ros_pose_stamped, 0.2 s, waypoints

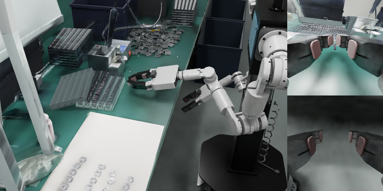R 410 -438 -418, 74 0 -67, 0 -100 0, 101. L 701 52 66, 96 -5 -29, -3 -100 9, 21. Base. Camera 300 1678 1165, 16 -80 -58, -98 -19 0
right_pose: {position: {x: 0.4098, y: -0.4384, z: -0.4181}, orientation: {x: 0.913, y: 0.003, z: 0.407, w: 0.001}}
right_gripper: {position: 0.1010}
left_pose: {position: {x: 0.7008, y: 0.0519, z: 0.0658}, orientation: {x: 0.802, y: 0.015, z: 0.596, w: 0.044}}
left_gripper: {position: 0.0207}
base: {forward: 0.0000, left: 0.0000, turn_left: 0.000}

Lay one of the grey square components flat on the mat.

right_pose: {position: {x: 0.4098, y: -0.4384, z: -0.4181}, orientation: {x: 0.914, y: 0.003, z: 0.406, w: 0.002}}
left_pose: {position: {x: 0.6984, y: 0.0502, z: 0.0606}, orientation: {x: 0.803, y: 0.019, z: 0.594, w: 0.051}}
left_gripper: {position: 0.0202}
base: {forward: 0.0000, left: 0.0000, turn_left: 0.001}
